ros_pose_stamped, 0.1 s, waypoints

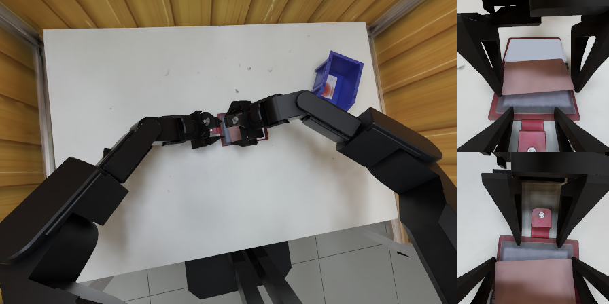R 418 42 27, -6 57 -82, 100 10 -1, 85. L 421 79 15, 4 -86 -52, -100 -4 -1, 46. Camera 320 148 612, 4 -15 -99, -12 -98 14
right_pose: {position: {x: 0.4177, y: 0.0422, z: 0.0273}, orientation: {x: -0.641, y: -0.705, z: -0.202, w: 0.226}}
right_gripper: {position: 0.0845}
left_pose: {position: {x: 0.4213, y: 0.0786, z: 0.0145}, orientation: {x: 0.626, y: -0.605, z: 0.357, w: 0.339}}
left_gripper: {position: 0.0463}

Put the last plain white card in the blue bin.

right_pose: {position: {x: 0.4174, y: 0.0469, z: 0.0281}, orientation: {x: -0.647, y: -0.702, z: -0.203, w: 0.220}}
right_gripper: {position: 0.0773}
left_pose: {position: {x: 0.4182, y: 0.0795, z: 0.0100}, orientation: {x: 0.630, y: -0.607, z: 0.348, w: 0.337}}
left_gripper: {position: 0.0472}
